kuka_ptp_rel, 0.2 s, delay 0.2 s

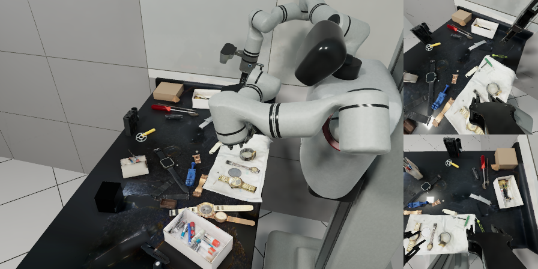R joints 30 50 -115 -111 -99 -80 226, 303 -325 140, 17 0 -98, -1 -100 0, 62. L joints -82 -105 139 95 122 74 -227, 267 -97 99, 20 -30 -93, -83 -55 0, 31. Camera 154 758 804, 21 -76 -61, -97 -26 -1

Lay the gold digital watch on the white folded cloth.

R: GRIP(62.8)
L: PTP_REL {A1 2.52, A2 4.78, A3 -1.28, A4 4.01, A5 -2.04, A6 0.34, A7 1.54}
L: GRIP(52.5)
